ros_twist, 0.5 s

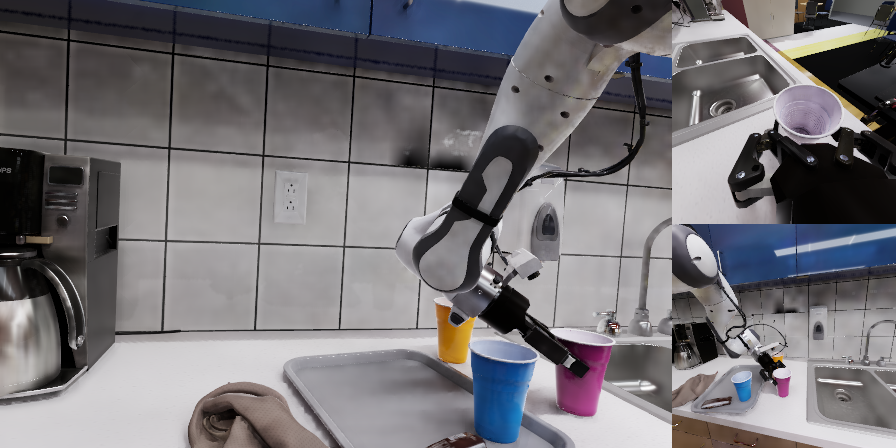R 527 -151 76, -39 -75 -53, -89 46 0, 82. Camera -78 425 316, 96 -26 -5, -25 -97 6

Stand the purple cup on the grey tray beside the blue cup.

twist: {linear: {x: 0.006, y: 0.019, z: 0.060}, angular: {x: 0.00, y: 0.00, z: 0.00}}
gripper: {position: 0.081}
